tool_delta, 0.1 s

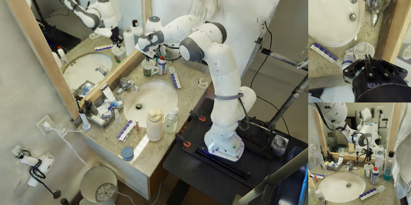R -40 1050 1146, -12 99 11, -85 -16 50, 8. Camera 1193, 0 81 59, 100 0 0

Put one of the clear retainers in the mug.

R504515498499503503492
